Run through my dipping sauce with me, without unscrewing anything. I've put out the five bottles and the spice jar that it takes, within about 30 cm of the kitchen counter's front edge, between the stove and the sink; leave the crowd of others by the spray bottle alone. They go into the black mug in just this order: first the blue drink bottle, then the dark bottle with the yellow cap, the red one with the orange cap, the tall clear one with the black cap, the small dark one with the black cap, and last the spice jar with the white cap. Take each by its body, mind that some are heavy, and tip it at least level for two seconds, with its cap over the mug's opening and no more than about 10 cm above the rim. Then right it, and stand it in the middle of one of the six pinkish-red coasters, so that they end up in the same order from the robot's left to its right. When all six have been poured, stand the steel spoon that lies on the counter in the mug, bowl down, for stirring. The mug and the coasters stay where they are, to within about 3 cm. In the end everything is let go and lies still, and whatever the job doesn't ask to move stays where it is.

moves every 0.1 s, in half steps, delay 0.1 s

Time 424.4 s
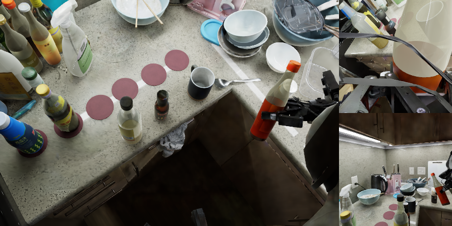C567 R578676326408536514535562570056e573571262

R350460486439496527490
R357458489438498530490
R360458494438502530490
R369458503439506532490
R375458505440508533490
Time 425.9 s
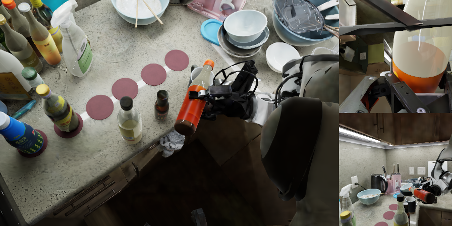C567 R523662325401489501489598483056e561572267

R496496512499506506490
R496498512499506506490
R496498512501506504490
R497500509499506503490
R499500506
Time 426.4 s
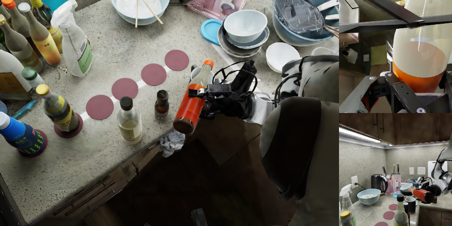C567 R522661326401487503487597482056e561572267

hold
hold
hold
hold
hold
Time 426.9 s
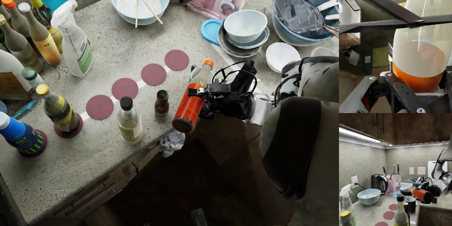C567 R522661326401486504485597481056e561572267

hold
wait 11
R497496502504500499490
R493492505509500499490
R483482511521500498490
R474472518532500497490
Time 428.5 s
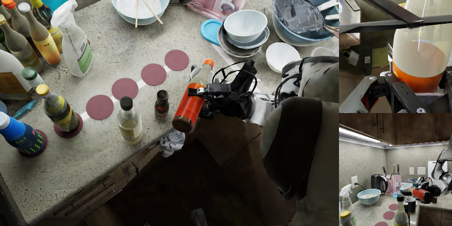C567 R522661326401486505486597483056e561572267

R456462535547500497490
R442454547557498498490
R428456561567494498490
R419462573570490500490
R413474579572486499490
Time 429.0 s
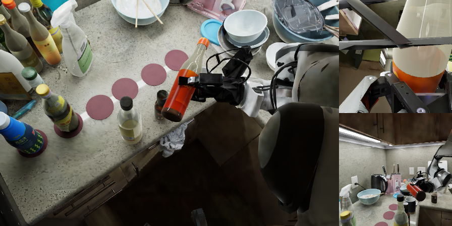C567 R514653333401486500486598512056e559570265

R410486581573484501490
R409506577572482502490
R406524572570480503490
R405544560570478503490
R405558548569476501490
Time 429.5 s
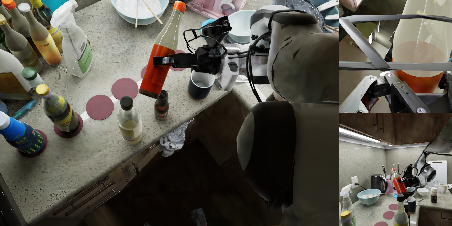C567 R498647345402490486484583553056e554574269

R406574533569472499490
R406584518568470497490
R407594498569466494490
R406598487568464493490
R405604475566462491490
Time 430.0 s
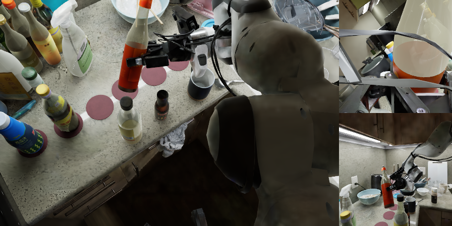C567 R480655350405500470475555580056e547582276

R406606469566460491490
R409608463565460492490
R412608461562460492490
R423604458556464493490
R433598459550466492490
